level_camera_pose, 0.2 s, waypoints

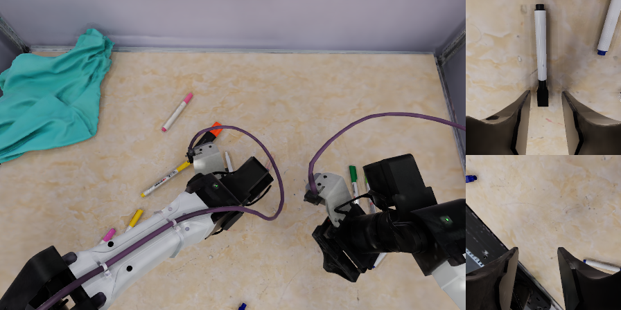R 177 616 47, -46 89 3, 62 29 73, 48. L -37 726 153, -16 91 38, 93 1 36, 34. Camera 747, 0 93 36, 100 1 0
R544654262454589503562529573048 L491681288484591538593501536034

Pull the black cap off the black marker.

R544654262455589503562529573048 L490684287483591538593502537034
